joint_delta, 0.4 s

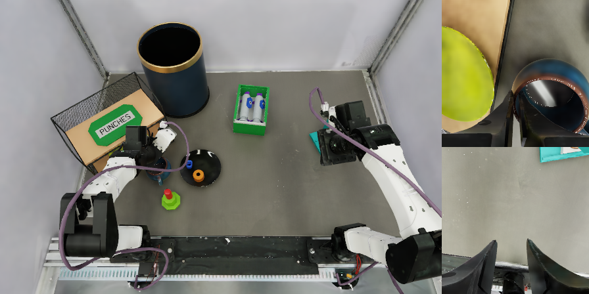R joints 10 67 63 -61 1 1, 237 -264 177, 42 8 -91, 17 -99 0, 37. L joints -2 75 37 -18 6 39, 299 307 56, 55 -11 -83, -58 -76 -29, 7. Camera -157 31 965, 48 3 -87, 1 -100 -3

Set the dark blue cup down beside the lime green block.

R500500501500500500499 L499499495496509498527
